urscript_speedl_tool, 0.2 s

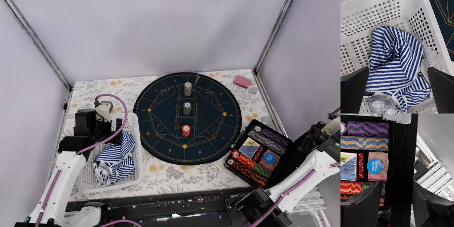R 490 696 286, 37 76 53, 82 0 -57, 43. L -265 745 384, 16 71 69, 98 -3 -19, 88. Camera 930, -2 84 54, 100 2 0

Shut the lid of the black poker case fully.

speedl(in_tool([-0.007, -0.115, 0.007, -0.23, 0.02, -0.21]), a=5) # right
rq_move(135) # right
speedl(in_tool([0.000, 0.000, 0.000, 0.00, 0.00, 0.00]), a=5) # left
rq_move(0) # left
